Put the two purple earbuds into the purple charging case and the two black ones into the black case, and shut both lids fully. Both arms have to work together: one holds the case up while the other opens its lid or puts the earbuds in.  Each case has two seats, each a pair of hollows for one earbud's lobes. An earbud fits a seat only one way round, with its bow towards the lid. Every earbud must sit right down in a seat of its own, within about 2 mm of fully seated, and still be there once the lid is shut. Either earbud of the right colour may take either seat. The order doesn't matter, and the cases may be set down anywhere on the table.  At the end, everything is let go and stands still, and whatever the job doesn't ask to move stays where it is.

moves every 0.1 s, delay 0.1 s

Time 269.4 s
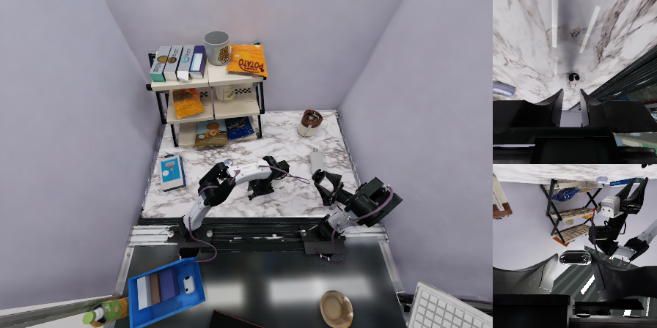C561 R580700342427522564434500425069 L508732337484599496529500404031

hold
L500506499500501500516
L500513498500502500516
L500513498500502500512
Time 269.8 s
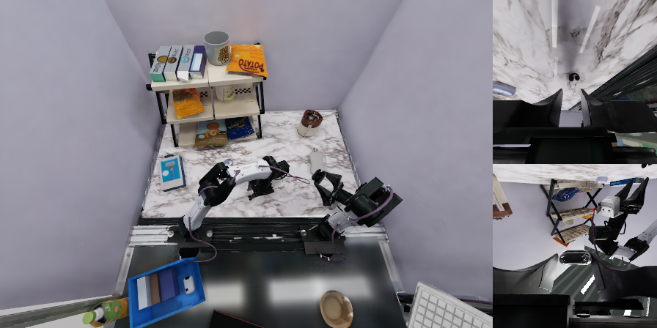C561 R580700342426522564434500425069 L508732337484599496529500404046

L500517497500503500500
L502517498500503500500
L502519498500503500500
L502516498
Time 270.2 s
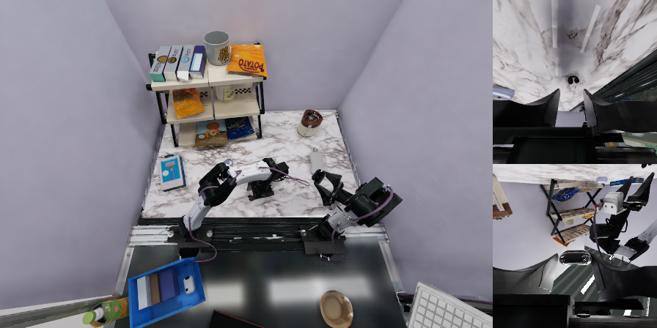C561 R580700342426522564434500425069 L507735336484599496526500404046

L501517499
L500517499
L500518499
L499519498
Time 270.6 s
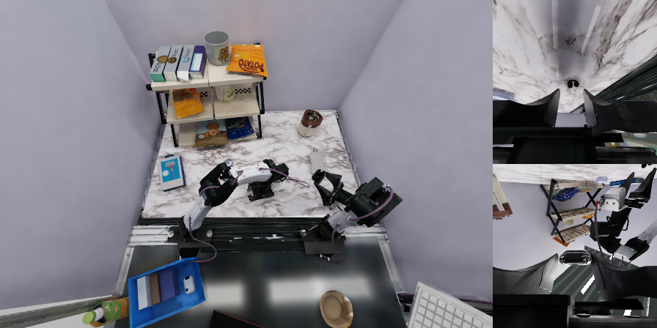C561 R580700342426522564434500425069 L508737336485599496526500403046

L500518499
L500515499
L500512499
L499510499
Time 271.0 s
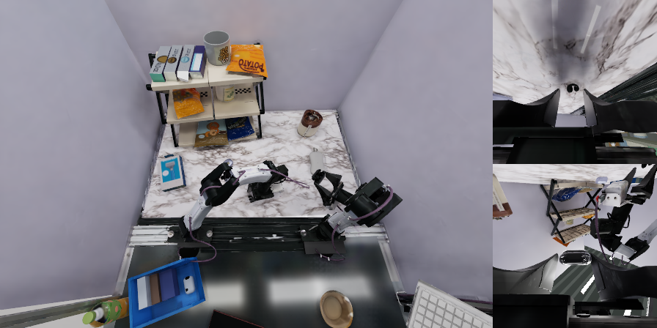C561 R580700342426522564434500425069 L508739336485599496526500403046

L499509498
L499508498
L499508498
L499507499
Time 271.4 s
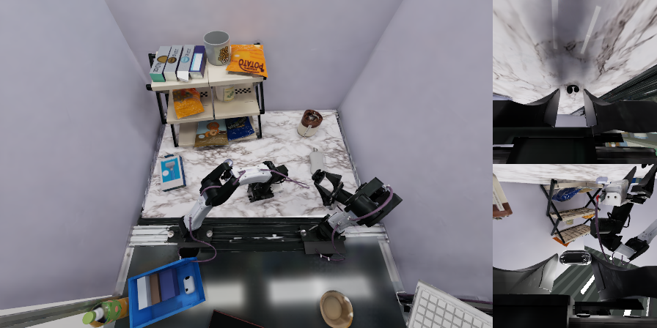C561 R580700342427522564434500425069 L508740336485599496526500403046

L499506499
L500503500
hold
hold
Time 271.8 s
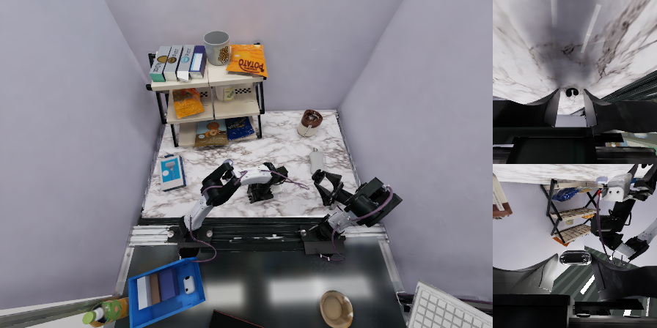C561 R580700342427522564434500425069 L507742335484599496525500403046

hold
L500499500501500500495
L500499500501500500495
L500499501501500500492
L500499502501500500492
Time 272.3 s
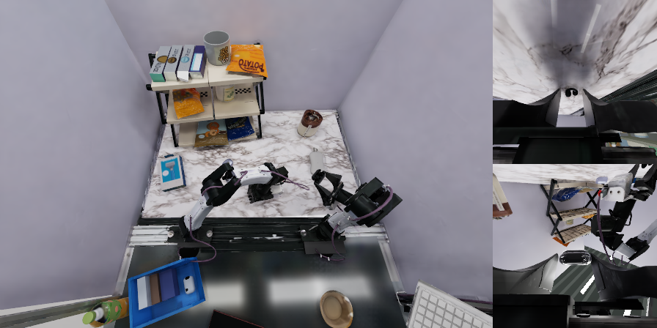C561 R580700342427522564434500425069 L508742335484599496525500403041

L500499502501500500492
L500499502501500499492
L500499502501500499492
L500499502501500499492
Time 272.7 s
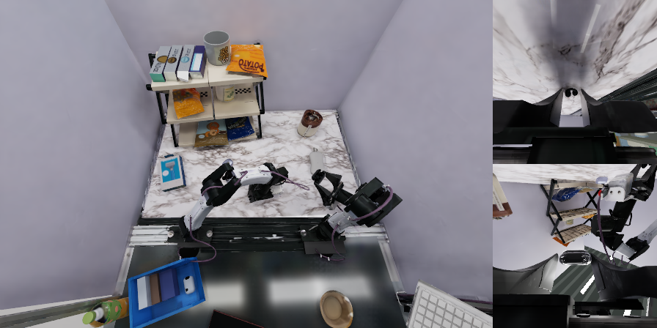C561 R580700342427522564434500425069 L508742335484599495525499403030

L499499502501500500492
L499499502501500500492
L499499502501500500492
L499499502501500500495
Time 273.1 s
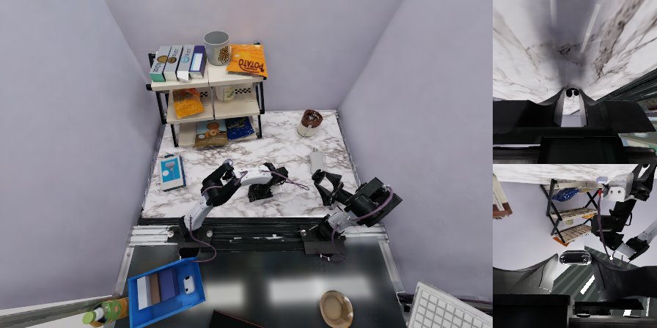C561 R580700342427522564434500425069 L507742335484599495525499403026

L499499501501500500506
hold
hold
hold
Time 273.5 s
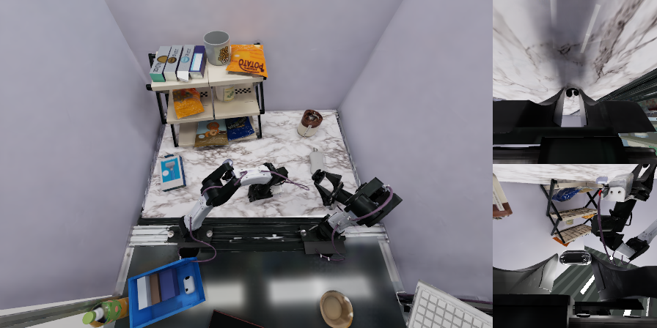C561 R580700342427522564434500425069 L507742335484599495525499403026

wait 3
R497501498500496500490 L500491501
R493503496500492499490 L500483501
R487506493499484499490 L500479502501499499500
R482509490499478498490 L501474502500498498500
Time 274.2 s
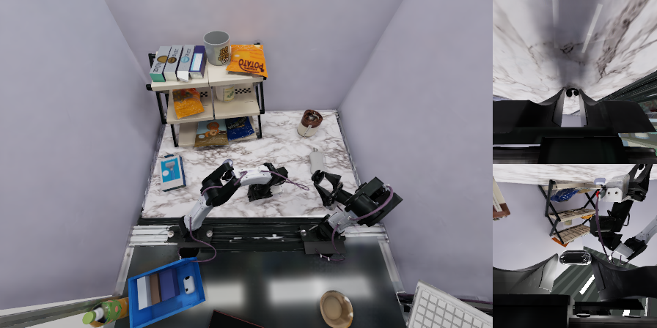C561 R578701340423523560438499421069 L507742335482598497524502403026

R480510489499474497490 L502471504501497496500
R480510487500473496490 L503470505501496494500
R480510486500473496490 L503471507502495493500
R480510486500473496490 L502473508502494493500
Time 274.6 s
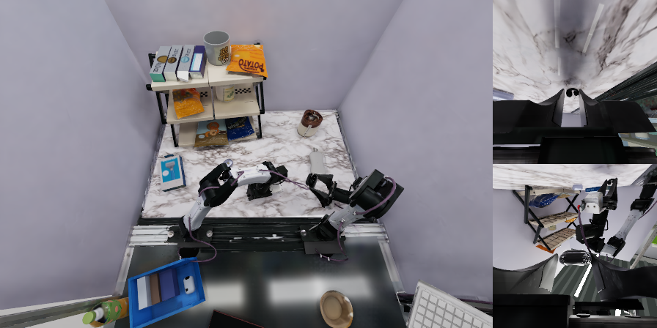C561 R572704337411525538461499408069 L506737336485599499525503403026

R481510485500473495490 L501475507502494493500
R482510485499472495490 L500477506502494494500
R483510485499473494490 L500479505502493494500
R484510485499473494490 L499480506502493494500
